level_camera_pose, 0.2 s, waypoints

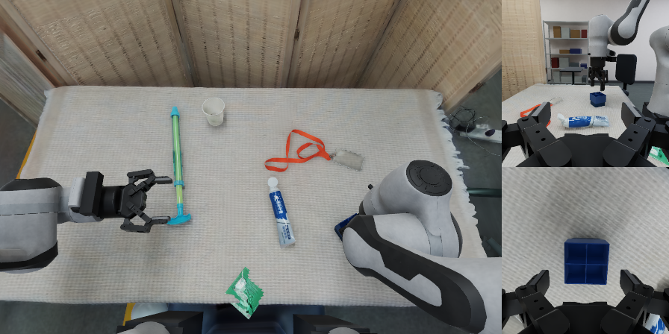R 287 749 163, 0 100 -1, -86 0 -51, 85. L -192 640 195, 100 1 6, 6 0 -100, 85. Camera 846, 0 92 40, 100 0 0
R572687291500600499414500449085 L452660299600501506506500400085

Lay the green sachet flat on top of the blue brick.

R572686290500600500414500449085
